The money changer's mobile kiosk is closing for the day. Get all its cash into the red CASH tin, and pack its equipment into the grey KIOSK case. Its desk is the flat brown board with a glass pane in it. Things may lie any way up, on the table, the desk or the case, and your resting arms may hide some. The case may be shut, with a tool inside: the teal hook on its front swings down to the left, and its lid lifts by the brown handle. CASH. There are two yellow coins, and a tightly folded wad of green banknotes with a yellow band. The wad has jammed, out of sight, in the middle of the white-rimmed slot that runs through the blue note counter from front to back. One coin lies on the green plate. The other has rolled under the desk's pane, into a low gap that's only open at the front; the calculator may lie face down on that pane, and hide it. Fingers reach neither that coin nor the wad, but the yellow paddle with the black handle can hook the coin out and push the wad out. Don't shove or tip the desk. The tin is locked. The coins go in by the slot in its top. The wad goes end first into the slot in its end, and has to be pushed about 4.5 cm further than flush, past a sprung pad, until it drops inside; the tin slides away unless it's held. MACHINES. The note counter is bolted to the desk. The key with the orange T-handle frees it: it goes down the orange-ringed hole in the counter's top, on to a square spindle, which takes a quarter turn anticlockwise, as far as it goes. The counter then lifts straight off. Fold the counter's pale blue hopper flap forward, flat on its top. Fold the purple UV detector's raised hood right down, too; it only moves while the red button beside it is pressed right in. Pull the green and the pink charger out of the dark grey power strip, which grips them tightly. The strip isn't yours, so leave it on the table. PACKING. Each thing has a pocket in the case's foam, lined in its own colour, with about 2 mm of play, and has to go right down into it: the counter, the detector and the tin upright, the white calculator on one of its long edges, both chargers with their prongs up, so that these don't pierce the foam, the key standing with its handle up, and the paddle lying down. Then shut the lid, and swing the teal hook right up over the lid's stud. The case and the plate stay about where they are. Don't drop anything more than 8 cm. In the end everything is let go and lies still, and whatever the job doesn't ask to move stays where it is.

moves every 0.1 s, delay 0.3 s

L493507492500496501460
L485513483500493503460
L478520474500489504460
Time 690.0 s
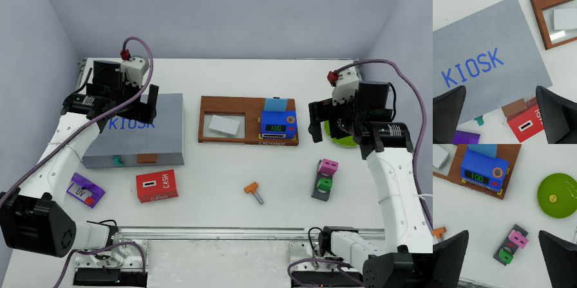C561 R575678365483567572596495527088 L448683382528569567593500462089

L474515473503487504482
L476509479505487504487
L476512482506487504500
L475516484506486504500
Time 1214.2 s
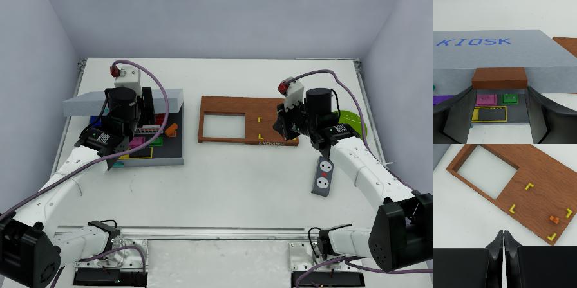C561 R545697376451559565583508555000 L447683382500543590600500500060

L500535475492498500500
L500536477492498500500
L500537479492498501500
L500538479492498501500
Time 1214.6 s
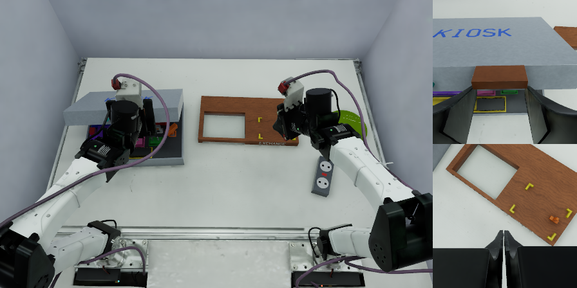C561 R545697376451559565583508555000 L447689376500544590600499500060

L500540479491499501500
L500541480491499501500
L499543480491499501500
L499542481491499501500
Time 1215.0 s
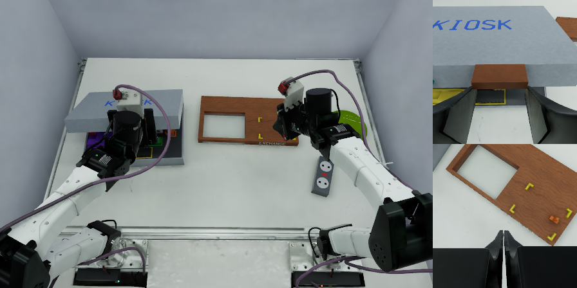C561 R545697376451559565583508555000 L447693372500545589600499501060

L499541482491499501500
L499541484491499501500
L499541486492499501500
L499539487493499501500
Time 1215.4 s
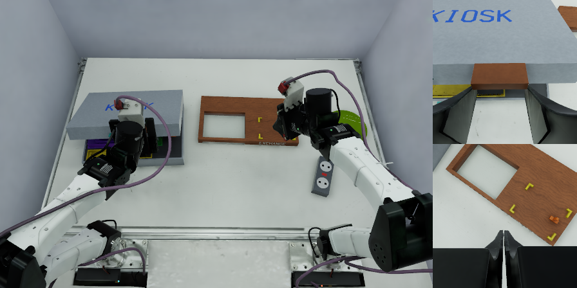C561 R545697376451559565583508555000 L447699368501547588600498500060

L499536488494499501500
L500532491495499501500
L500529493496498501500
L500526495497498501500
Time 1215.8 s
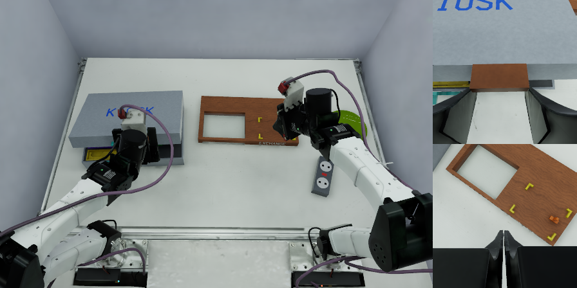C561 R545697376451559565583508555000 L447708364501552585600499500060

L499521497
L499512500
L499508502502498500500
L499506502503498500500
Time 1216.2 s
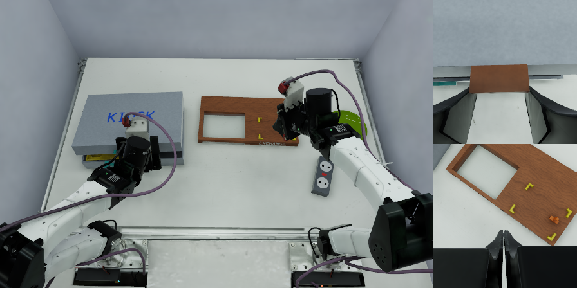C561 R545697376451559565583508555000 L447717362500557582600500500060

L499506503503498500500
L499507502503498500500
L499507503502498500500
L499504503503498500500
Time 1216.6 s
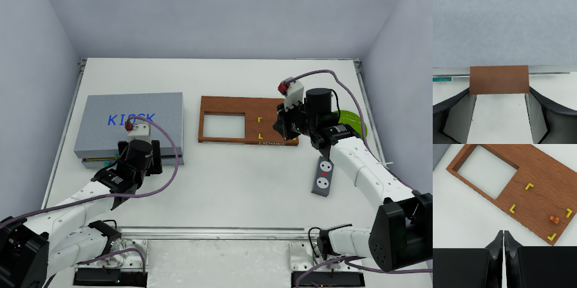C561 R545697376451559565583508555000 L447720361500559581600500500060

L499501504503498500500
L500498504504498500500
L499497504504498500521
L499496504504498500521
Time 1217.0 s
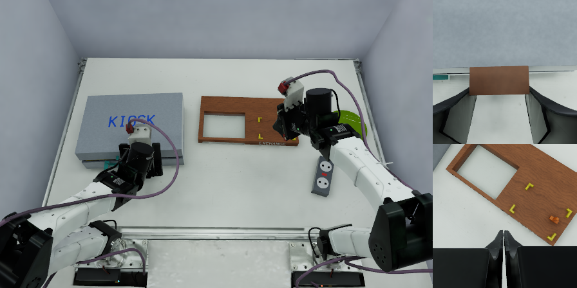C561 R545697376451559565583508555000 L447723360500560580600500500060

L498498503503498500517
L495503498
L494506496498498503500
L495508494497499503500
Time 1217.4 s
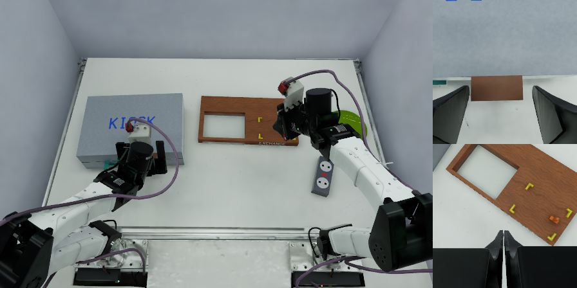C561 R545697376451559565583508555000 L449720362501556583600497500080

L496507495497499502500
L498506495497500502500
L499505496497500501500
L499504496
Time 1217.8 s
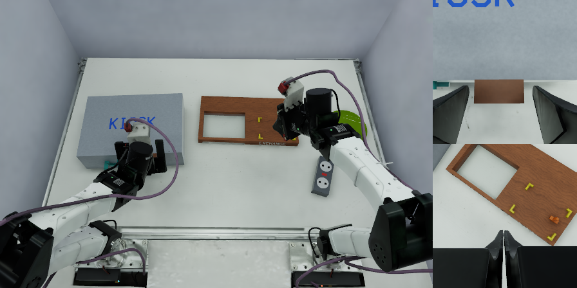C561 R545697376451559565583508555000 L447721362499555583600499502080

L500503497
L500502498
hold
hold
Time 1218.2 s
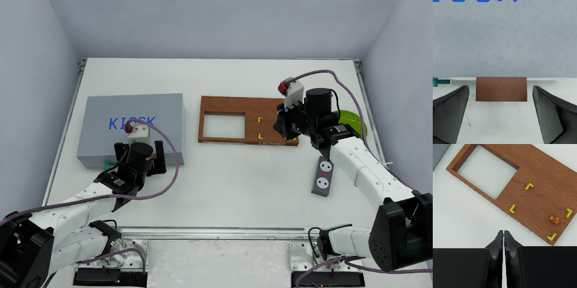C561 R545697376451559565583508555000 L447722362498557582600500502080

L502499501
L502499501
L502499501
L501498501
